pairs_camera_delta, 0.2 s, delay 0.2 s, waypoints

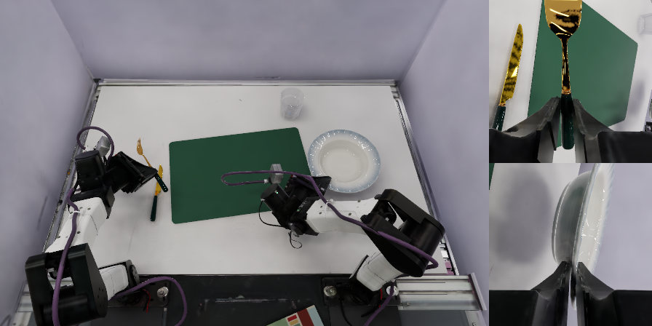R 229 49 958, 47 -59 65, 18 -66 -73, 4. L -269 25 966, 35 -38 86, 62 -59 -52, 11. Camera 953, 0 -51 -86

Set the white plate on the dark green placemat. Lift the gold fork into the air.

R: position x=-57 y=-25 z=+5 rotation rx=+1.0 ry=-10.7 rz=-10.7 grip=-4 | L: position x=+29 y=-24 z=+5 rotation rx=+4.9 ry=+12.2 rz=-2.7 grip=-11
